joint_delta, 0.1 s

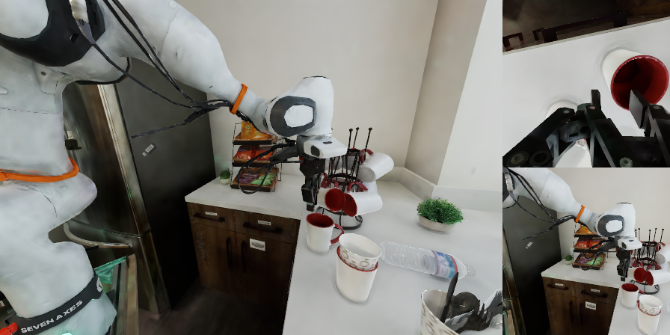R joints -30 16 10 -106 -1 126 49, 602 -217 195, 8 3 -100, 93 35 8, 35. Camera 194 -479 446, 56 79 -26, 81 -59 -5

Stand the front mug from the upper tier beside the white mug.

R496496499487505510492499
